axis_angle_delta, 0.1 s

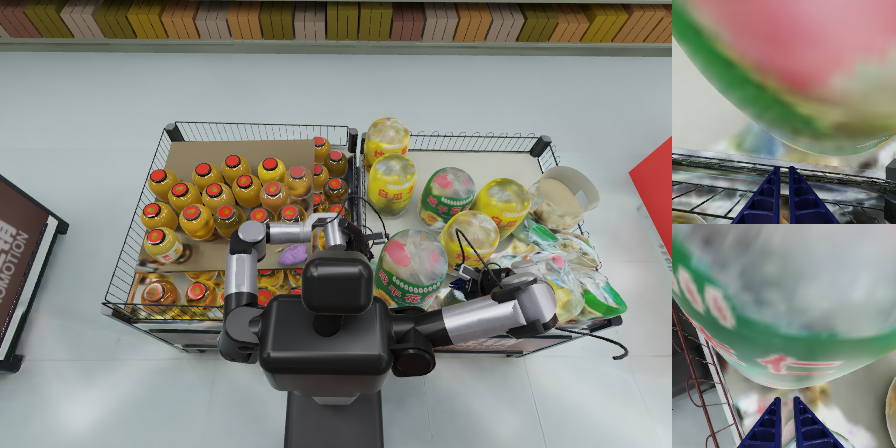R 245 -445 269, 23 58 -78, 93 -37 0, 10. L 359 -160 259, 7 -57 -82, -99 -13 0, 8. Camera -184 -25 1480, 49 1 -87, 2 -100 0

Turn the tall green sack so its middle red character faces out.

right position: -0.4 -0.8 1.1; gripper: 2.7
left position: 0.2 0.8 1.2; rotation: 0.24 -0.26 0.94 0.1; gripper: 2.5
